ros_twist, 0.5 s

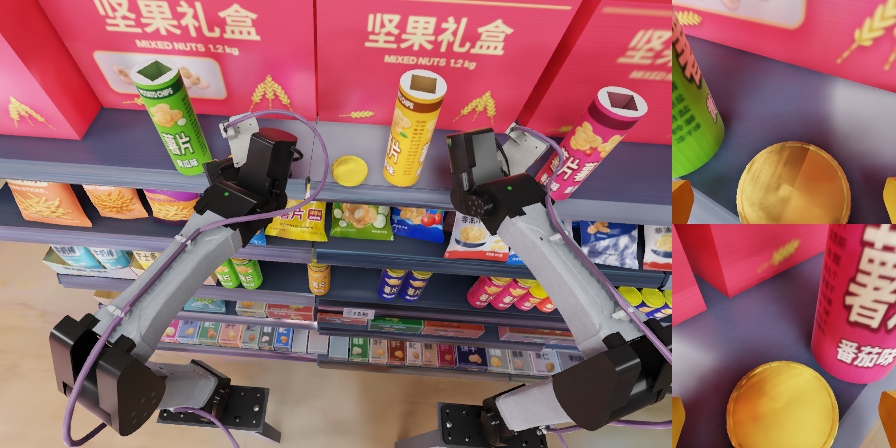R 397 -265 655, 66 -66 -36, -70 -71 1, 93. L 390 244 653, 81 45 -37, 48 -88 -1, 93. Camera -85 46 1173, 55 2 -84, 7 -100 2

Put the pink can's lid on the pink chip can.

right_twist: {linear: {x: 0.018, y: -0.019, z: -0.044}, angular: {x: -0.01, y: 0.00, z: 0.00}}
right_gripper: {position: 0.093}
left_twist: {linear: {x: 0.028, y: 0.018, z: -0.045}, angular: {x: 0.01, y: 0.00, z: -0.01}}
left_gripper: {position: 0.093}
